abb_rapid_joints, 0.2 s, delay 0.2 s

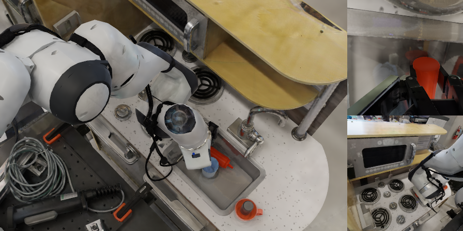R joints 11 75 -11 -90 89 175 2, 604 -88 -44, 28 -4 -96, 94 19 27, 33. Camera 229 -361 1155, 29 32 -90, 74 -67 0
MoveAbsJ [11.1,75.1,-11.1,-89.7,88.6,175.4,1.6], vmax, fine, tool0;
g_MoveTo 32.7;

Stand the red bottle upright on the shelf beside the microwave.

MoveAbsJ [15.8,61.8,-14.1,-104.1,81.8,174.2,9.5], vmax, fine, tool0;
g_MoveTo 0.5;
